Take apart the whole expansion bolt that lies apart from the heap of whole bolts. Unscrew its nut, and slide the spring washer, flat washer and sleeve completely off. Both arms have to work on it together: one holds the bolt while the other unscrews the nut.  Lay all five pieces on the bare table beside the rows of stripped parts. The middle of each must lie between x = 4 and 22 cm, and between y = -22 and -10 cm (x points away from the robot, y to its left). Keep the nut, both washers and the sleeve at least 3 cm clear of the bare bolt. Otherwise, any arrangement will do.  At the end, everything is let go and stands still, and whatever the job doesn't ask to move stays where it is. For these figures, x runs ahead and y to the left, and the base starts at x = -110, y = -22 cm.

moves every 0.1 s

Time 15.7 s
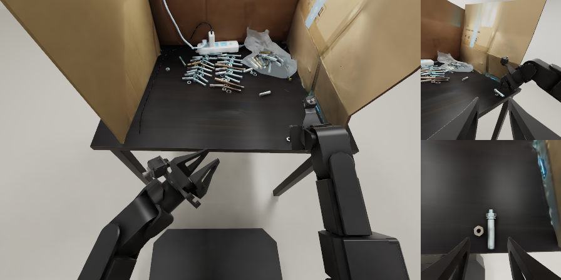C561 R568627328512581557599485500045e576608225 L500594294573489568564476427035e430602194

B519508500
B519508499
B515506499
B510505500
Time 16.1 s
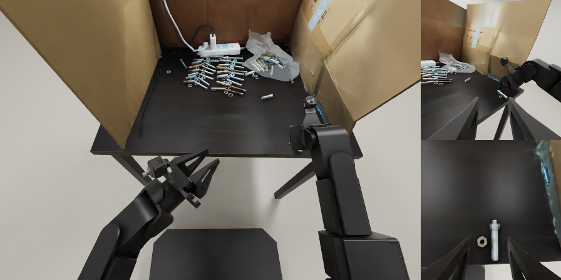C560 R568626329512581557599485500045e576607226 L500593295573489568564476427035e429601195

B506503500
hold
hold
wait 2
R505507503
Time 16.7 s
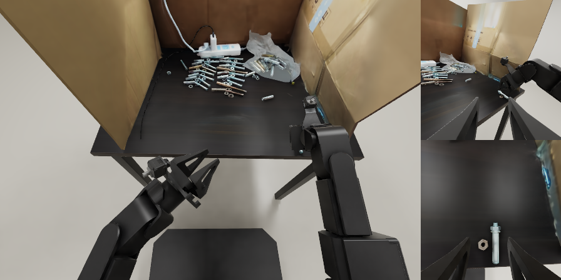C560 R568626329512581558599485500045e576607226 L500593295573489568564476427035e430601194

R509513505
R512516504500500499500
R511513502
R510511501
